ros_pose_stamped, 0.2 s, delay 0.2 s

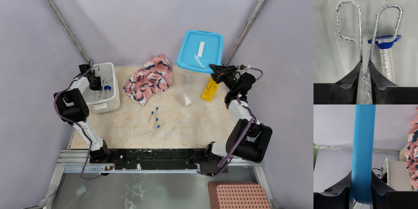R 409 -300 331, 91 41 8, 8 2 -100, 17. L 472 422 76, 56 6 -83, 7 -100 -2, 10. Camera -108 -23 859, 48 3 -87, 0 -100 -3
right_pose: {position: {x: 0.4089, y: -0.2997, z: 0.3308}, orientation: {x: -0.573, y: 0.364, z: -0.403, w: 0.614}}
right_gripper: {position: 0.0167}
left_pose: {position: {x: 0.4721, y: 0.4220, z: 0.0760}, orientation: {x: -0.956, y: -0.031, z: -0.292, w: 0.019}}
left_gripper: {position: 0.0104}

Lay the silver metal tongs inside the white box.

right_pose: {position: {x: 0.4089, y: -0.2997, z: 0.3306}, orientation: {x: -0.572, y: 0.364, z: -0.403, w: 0.615}}
right_gripper: {position: 0.0000}
left_pose: {position: {x: 0.4766, y: 0.4256, z: 0.0687}, orientation: {x: -0.954, y: -0.045, z: -0.296, w: 0.019}}
left_gripper: {position: 0.0000}
